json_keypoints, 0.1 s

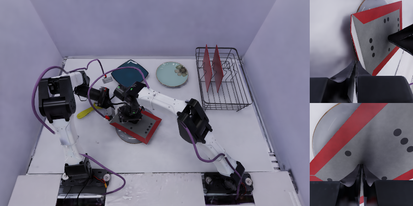R 256 121 44, -13 28 -95, 95 32 -3, 0. L 333 236 41, 0 -84 -54, -49 -47 73, 0. Camera -129 14 855, 52 1 -85, 3 -100 1
{"right": {"points": [271.2, 87.1, 158.7, 246.7, 117.4, 44.8, 265.6, 123.7, 44.2]}, "left": {"points": [333.0, 336.7, 106.6, 327.6, 231.3, 48.7, 337.5, 240.7, 34.1]}}

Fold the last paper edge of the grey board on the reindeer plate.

{"right": {"points": [270.7, 82.3, 133.5, 243.2, 104.7, 18.4, 262.2, 110.9, 16.9]}, "left": {"points": [329.6, 322.6, 113.4, 321.4, 212.8, 64.5, 330.7, 221.0, 48.8]}}
